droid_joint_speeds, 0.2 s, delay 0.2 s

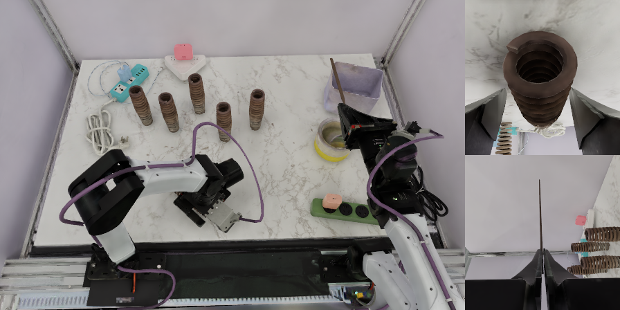R joints 5 39 31 7 1 90, 304 -237 301, 100 9 -1, -1 0 -100, 3. L joints -54 97 53 -49 -13 74, 200 147 18, 13 18 -97, -78 62 1, 75. Camera -184 15 936, 49 1 -87, 2 -100 -1

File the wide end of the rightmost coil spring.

[0.00, 0.00, 0.00, 0.00, 0.00, 0.00, 1.00, 0.09, -0.06, 0.50, -0.59, 0.07, -0.66, 0.11]
